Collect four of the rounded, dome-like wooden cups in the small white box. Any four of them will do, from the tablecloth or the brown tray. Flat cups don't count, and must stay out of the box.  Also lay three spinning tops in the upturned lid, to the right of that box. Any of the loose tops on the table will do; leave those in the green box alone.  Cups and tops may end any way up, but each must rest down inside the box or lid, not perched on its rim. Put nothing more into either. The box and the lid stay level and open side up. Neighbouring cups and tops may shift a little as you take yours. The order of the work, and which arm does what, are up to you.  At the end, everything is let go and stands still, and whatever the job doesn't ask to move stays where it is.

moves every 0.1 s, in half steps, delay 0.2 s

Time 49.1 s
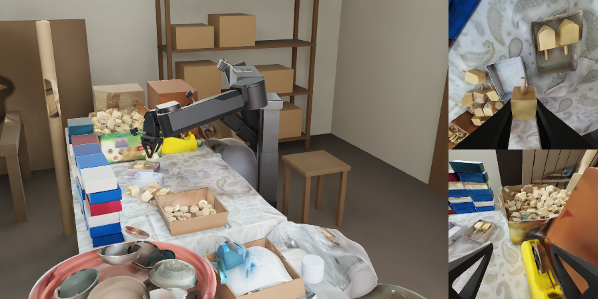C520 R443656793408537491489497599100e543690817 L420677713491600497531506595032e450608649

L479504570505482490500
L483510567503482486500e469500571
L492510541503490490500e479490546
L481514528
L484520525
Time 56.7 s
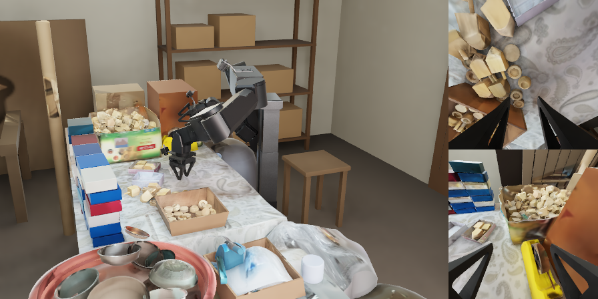C520 R443656793408537491489497599100e543690817 L459687673498600500553501585045e492602613

L503520492e508520497
L504518496
L499514494
L499516494
L501512494
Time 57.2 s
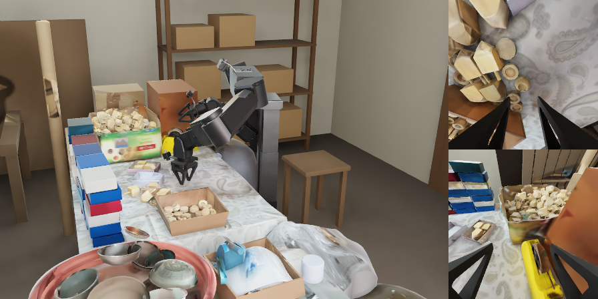C520 R443656793408537491489497599100e543690817 L460691672499600500554501584045e492605613

L500506496
hold
L500504498
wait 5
L500512500
L502522500
L504534498
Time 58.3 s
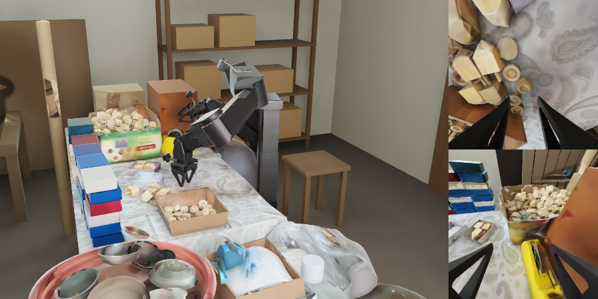C520 R443656793408537491489497599100e543690817 L460693672498600500553501585045e491606613

L504536498
L504528496
L504522498
L502518498
L504520500
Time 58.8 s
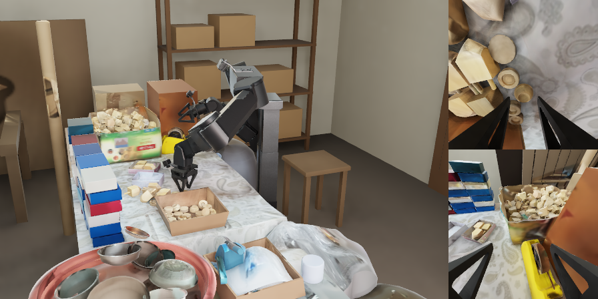C520 R443656793408537491489497599100e543690817 L460699672499600500553501585045e489610614

L502518498e504516500
L502512498e506514499
L500510498
L496508498
L500510498
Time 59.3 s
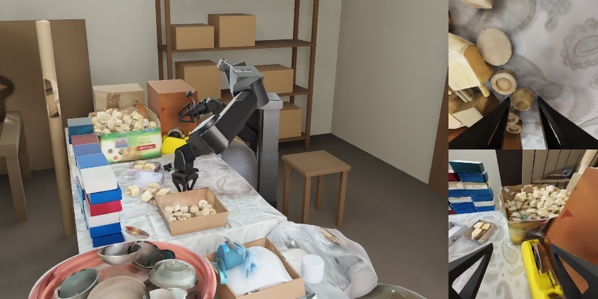C520 R443656793408537491489497599100e543690817 L461703672499600499553501585045e489613615

L500506502
hold
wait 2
L500502502502502498495
L500502502502502498495
L500502500500498500490
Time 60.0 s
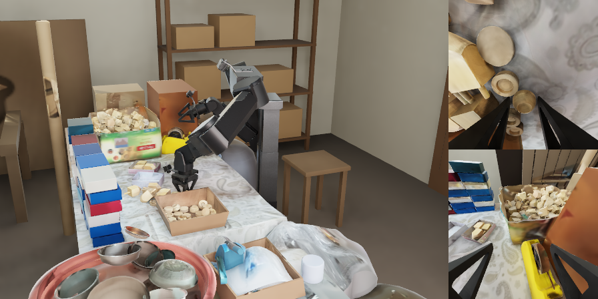C520 R443656793408537491489497599100e543690817 L461704672500600500554501584044e489613615

L498502498500498500490
L500502498500500500490
L500502496500500500490
L500502496500498500495
L498500496500498500495
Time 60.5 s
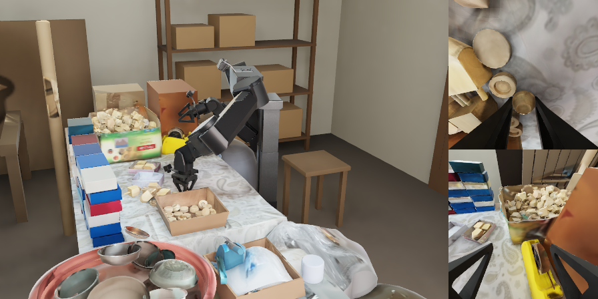C520 R443656793408537491489497599100e543690817 L461704672500600500554500584035e489613615

L500480496500500500495
L500458496500498500505
L496430502502510500500
L493414507504524502500
L483416514504532504500
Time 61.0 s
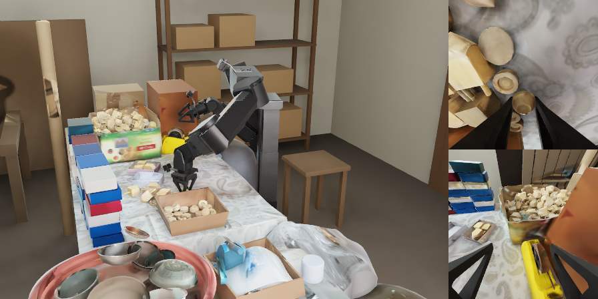C520 R443656793408537491489497599100e543690817 L461699671502600499556500583035e490610614

L476422520502536504500
L457436526502538504500
L445450533504538504500
L430472533500538504500
L425482531500536504500
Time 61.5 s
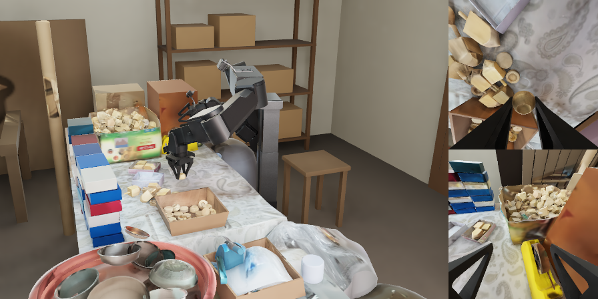C520 R443656793408537491489497599100e543690817 L454684676501600501579499562035e489602615

L425490529500536504500
L423492527500534504500
L423492527498534504500
L421490528498536504500
L419490528499536506500
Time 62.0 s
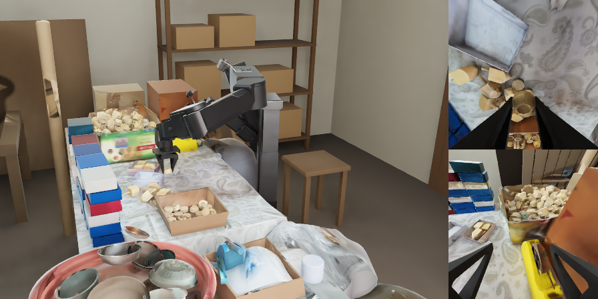C520 R443656793408537491489497599100e543690817 L439683684502600501595498531035e474600623

L417490526497534506500
L419490524498532504500
L419490526499534506500
L444490513497518506500
L455500510498506504500
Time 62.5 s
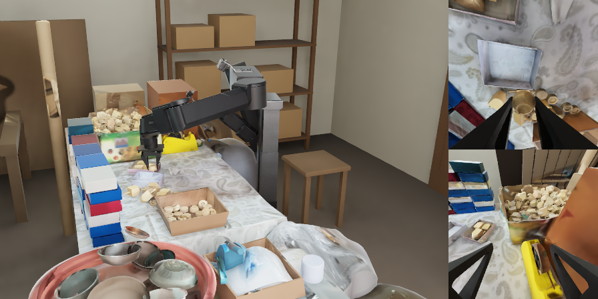C520 R443656793408537491489497599100e543690817 L422683692502600501600498496035e461600635

L460508514500510502500e479516526
L456514514498508504500e477520528
L479510514
L494514503
L498516500
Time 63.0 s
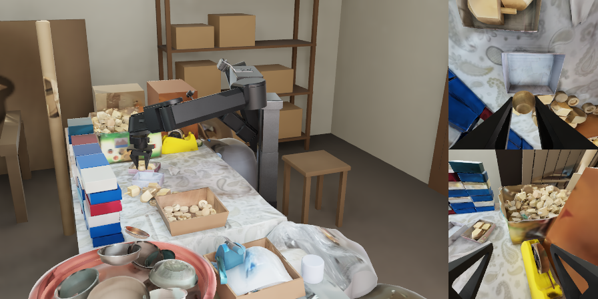C520 R443656793408537491490497599100e543690817 L413685695500600500600500490035e455602642

L500522498
L500518502
L498512504
L498512504
L498512504
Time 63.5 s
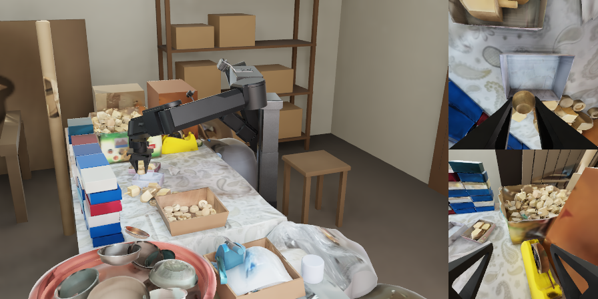C520 R443656793408537491490497599100e543690817 L412690695500600500600500491035e453605644

L500512504
L500506504
hold
hold
hold
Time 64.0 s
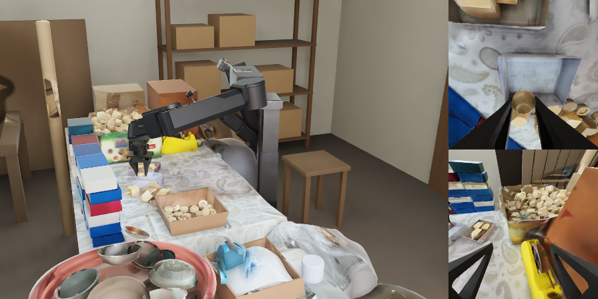C520 R443656793408537491490497599100e543690817 L412692695500600500600499491035e453606644

hold
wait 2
L502508502
L504518502
L508528505502502498500
L508536505500504498500
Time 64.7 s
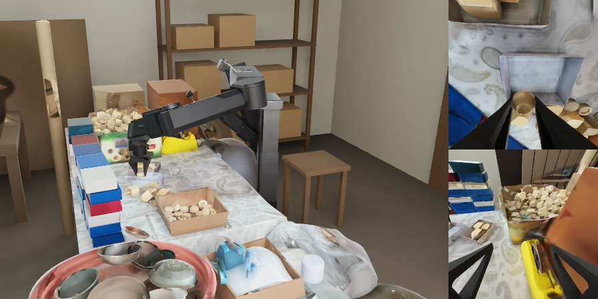C520 R443656793408537491490497599100e543690817 L412693695499600499599501490035e453607645

L504534500
L502532500
L500526496
L500522496
L498514496
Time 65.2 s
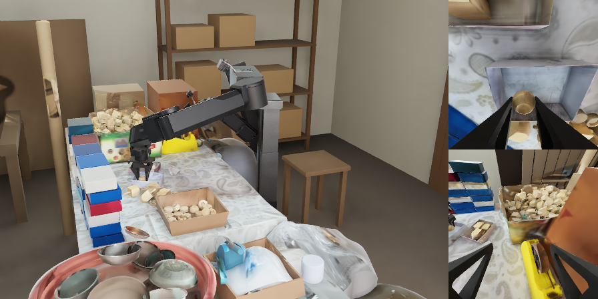C520 R443656793408537491490497599100e543690817 L413700696500600500599500487035e452611646

L500508496
L501506494500498500514
L501506494500498500508
L501504494
L503504494
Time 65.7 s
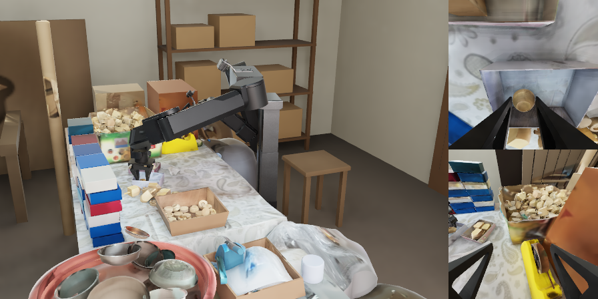C520 R443656793408537491490497599100e543690817 L413701696499600500599501487045e452612647

L501504494
L500504498
hold
L500480498
L500458498
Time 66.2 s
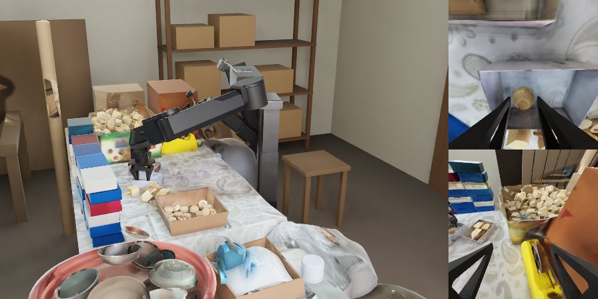C520 R443656793408537491490497599100e543690817 L413702696500600500599500488044e452611646

L498434500
L498418498
L507420493500500502500
L517428488e525466466
L529440473500498502500e536474455
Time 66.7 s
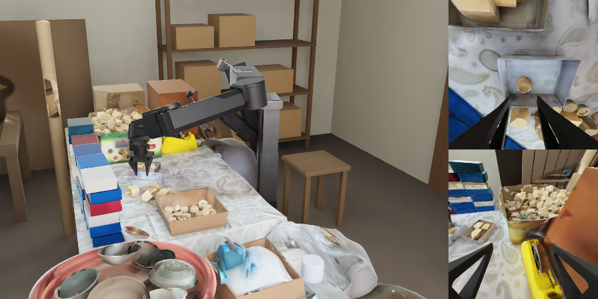C520 R443656793408537491490497599100e543690817 L413689695500600499600499490044e454605643

L537450467502494502500
L544462456500496502500
L550474457500496500500
L555488453498496498500
L555494453498496500500
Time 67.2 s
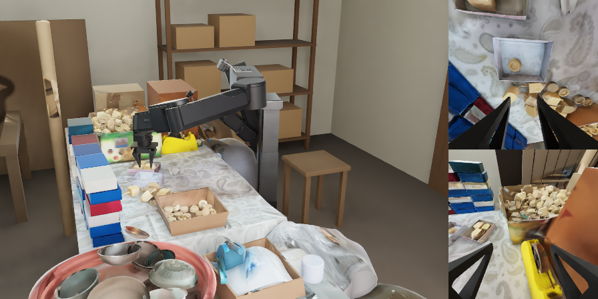C520 R443656793408537491490497599100e543690817 L421679685500600498600500496044e464600632

L553494453498496500500
L553494449498496500500
L551496449498496502500
L551494449498496502500
L553494453498496500500
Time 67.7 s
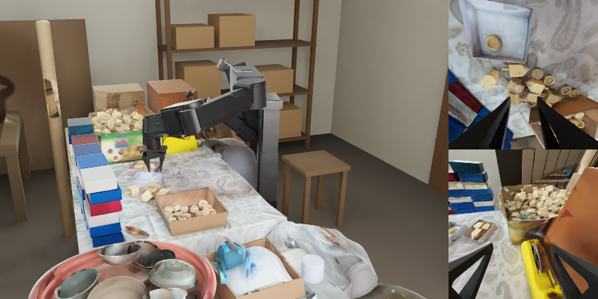C520 R443656793408537491490497599100e543690817 L432679672500600497600500502044e477599622

L551496453498496500500
L551494453498494500500
L551494451498494500500
L551496451498496502500
L551496451498496502500
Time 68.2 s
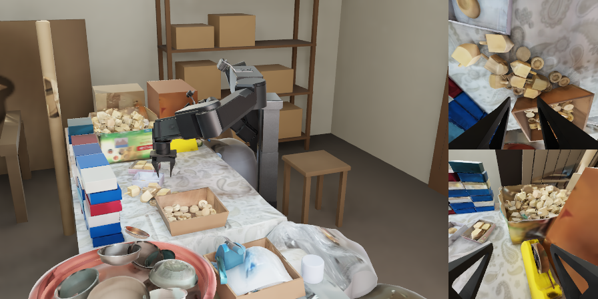C520 R443656793408537491490497599100e543690817 L444679659501600495599499510044e492598614

L553496453498496500500
L551496453498494500500
L549496454498494500500
L549496452498494502500
L549496452500494502500
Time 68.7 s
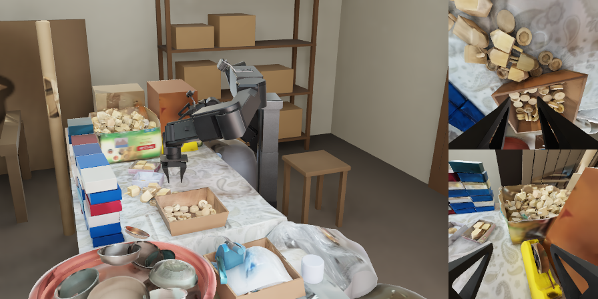C520 R443656793408537491490497599100e543690817 L456679645502600492599499516044e508597609

L551494453500494500500
L547494452498494502500
L543494452498494502500
L545494452498494502500
L543496448498492502500
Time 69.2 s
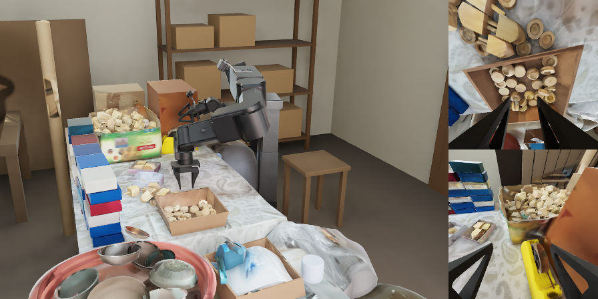C520 R443656793408537491490497599100e543690817 L468679632503600491598499522044e525596607

L543496448498490502500
L540494444496490502500
L540494444498494502500
L538496443
L522494464
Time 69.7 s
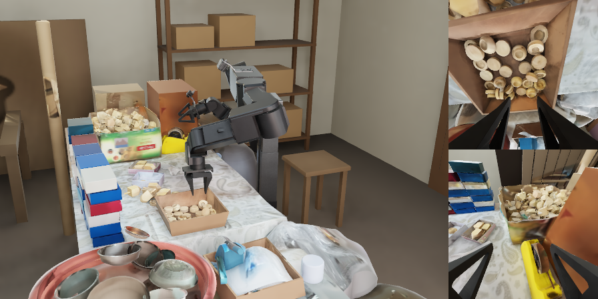C520 R443656793408537491490497599100e543690817 L480680620504599490597499526044e538595607

L517506471
L515516473
L521518472
L516510479e508490503
L507512491e498492500
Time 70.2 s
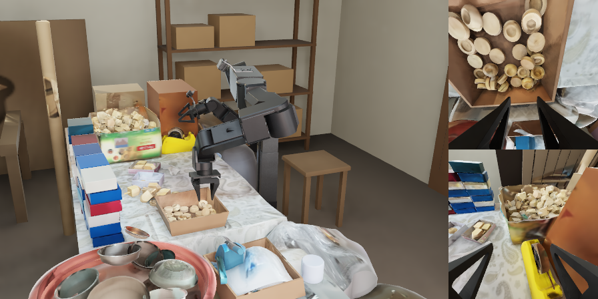C520 R443656793408537491489497599100e543690817 L485682612503599490596500527044e544594608

L505520494
L500520498
L503518494
L500516496
L500518498
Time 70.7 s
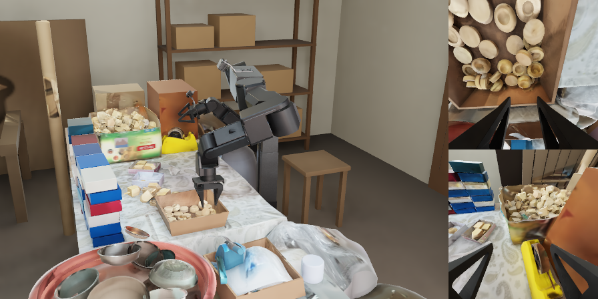C520 R443656793408537491489497599100e543690817 L487685610503599490596500528044e544594608

L502518498
L502516500
L500510500
L500506500
L500504500
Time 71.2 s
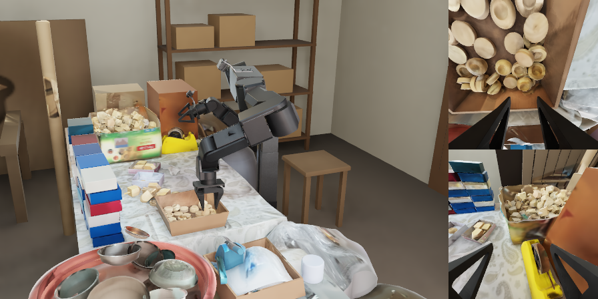C520 R443656793408537491489497599100e543690817 L488688609503599490596500528044e543594608

hold
hold
hold
hold
hold
hold
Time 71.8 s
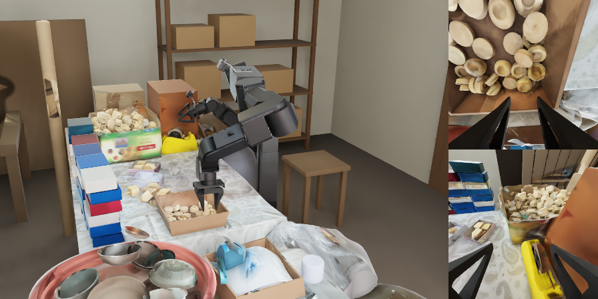C520 R443656793408537491489497599100e543690817 L488689609503599490596500528044e542594608

hold
L500512500
L500522500
L504530502
L504530500
L506524501
L504518498
L502516498
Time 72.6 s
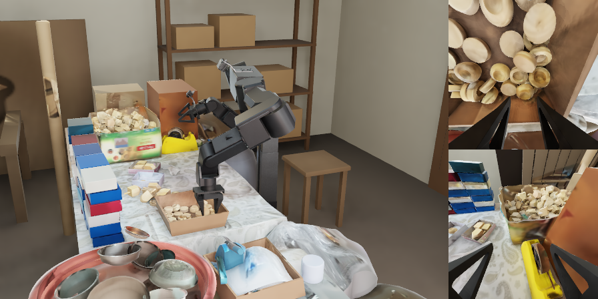C520 R443656793408537491489497599100e543690817 L488695609503599489596500528044e539594607

L502516500
L502516500
L500516500
L502514498
L500510500
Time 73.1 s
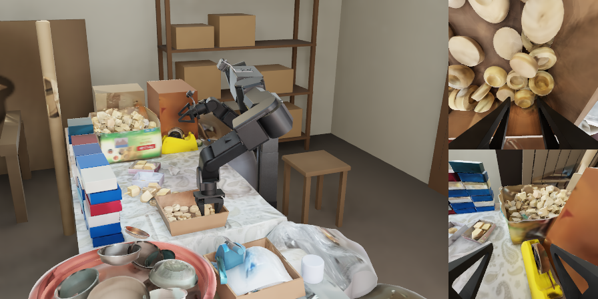C520 R443656793408537491489497599100e543690817 L488699609503599490596500528044e536595607

L502506500
hold
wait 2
L502502500502500500495
L502502500502500500495
L502502500500498500490
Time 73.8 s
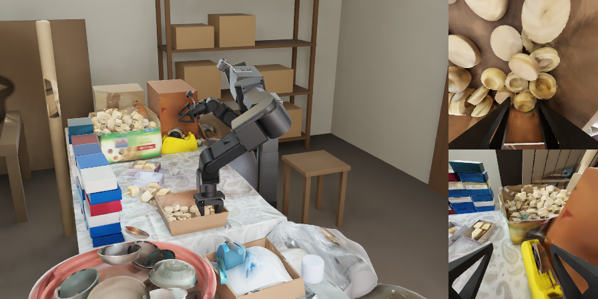C520 R443656793408537491489497599100e543690817 L488700609503599490596500528042e535595607

L502502498500498500490
L502502500500498500490
L502502500500498500490
L502502500500498500495
L502502500500498500495
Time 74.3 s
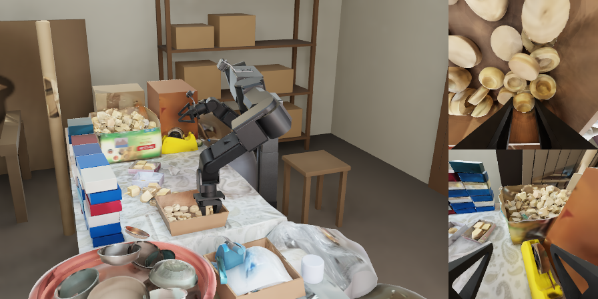C520 R443656793408537491489497599100e543690817 L488700609503599490596500528033e536595607

L502480500500500500495
L502458500500500500505
L495434506
L485420509501498506500
L473428528503502508500
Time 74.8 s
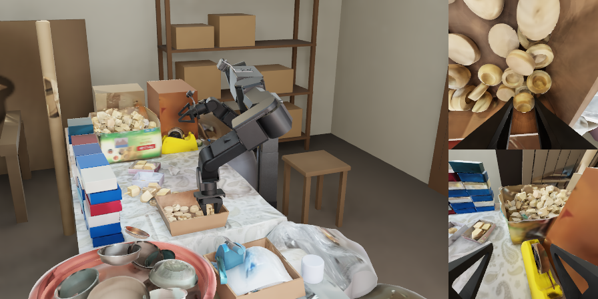C520 R443656793408537491490497599100e543690817 L489694608506599489596497528033e537595607

L462438540503506508500
L456458556501510506500
L448474561501510506500
L447486573504514502500
L445490573502514504500
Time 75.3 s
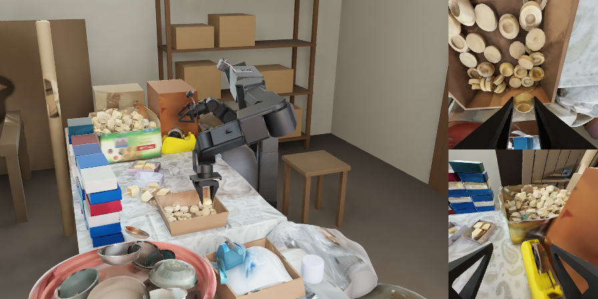C520 R443656793408537491489497599100e543690817 L483683615505599489596499527033e540594607

L449494573504512504500
L455494572504512502500
L455496570502514500500
L457496572504514500500
L457496572504512500500
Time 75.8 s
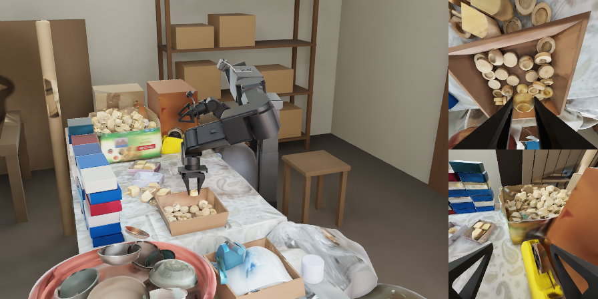C520 R443656793408537491489497599100e543690817 L470682630502599488598500519033e526596606

L459496570502512500500
L459496570502512500500e441522506
L461496570504512500500e443524508
L459496570506510503500
L455490568504512502500
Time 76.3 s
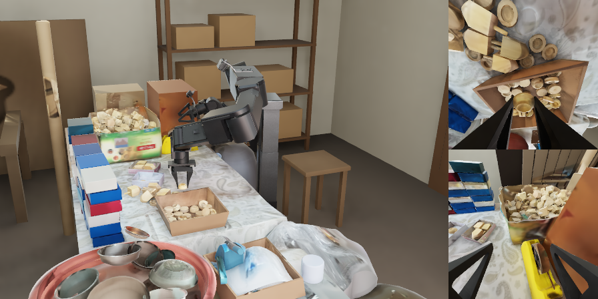C520 R443656793408537491489497599100e543690817 L459682645502599488599499512033e510600608

L455490570502512502500
L451490568502510502500
L451490566504510502500
L450490559502508502500
L448490555500508502500
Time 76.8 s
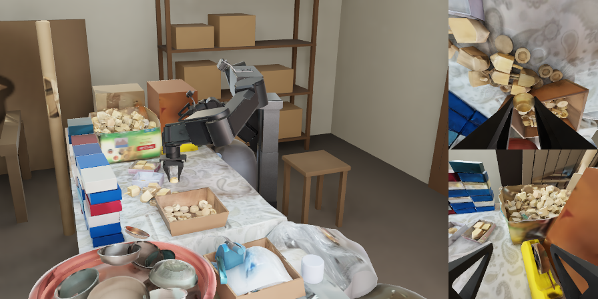C520 R443656793408537491489497599100e543690817 L449683661501599489600499504033e493603613

L448490557502508504500
L450490559502506502500e432484539
L450488557502506502500e431478543
L446488555500508502500
L452492556500506500500
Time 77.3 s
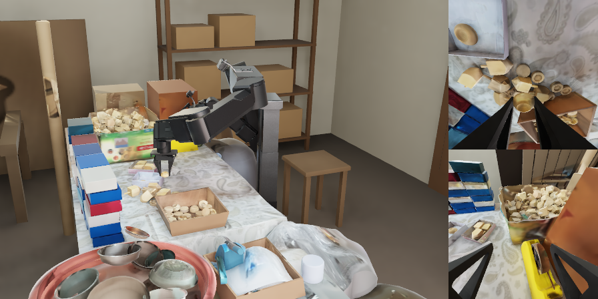C520 R443656793408537491489497599100e543690817 L438682675500599489600500497033e477605622

L452494556500506502500
L450492557502508502500
L448490555502506502500e444474557
L446488555500506502500e444468563
L447486553
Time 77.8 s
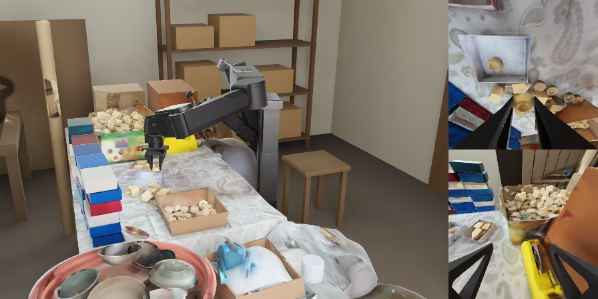C520 R443656793408537491489497599100e543690817 L427683690500600491600499490033e462603634

L450490555
L469492531
L471502525
L473510528e476492536
L471514529e476494540
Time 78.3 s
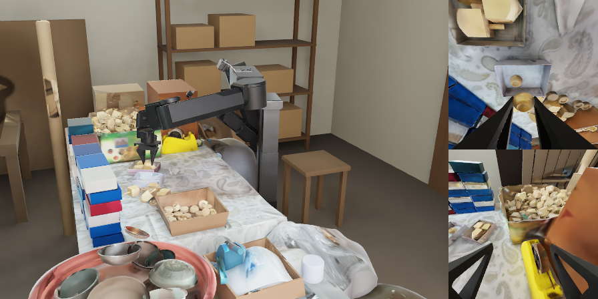C520 R443656793408537491490497599100e543690817 L418682701498599489599500488033e451601647

L484506517
L487504505
L492512499
L494514497
L498516498
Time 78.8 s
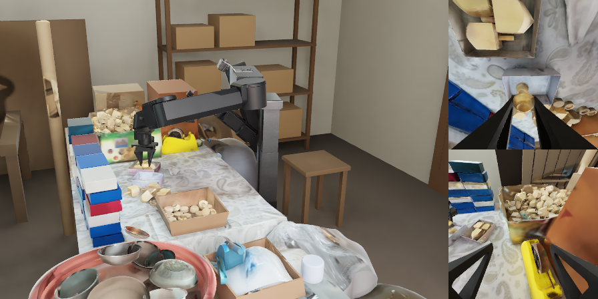C520 R443656793408537491490497599100e543690817 L414686705498599489599500488033e448602652

L498514502
L498512504
L498512504
L498512502
L498506500
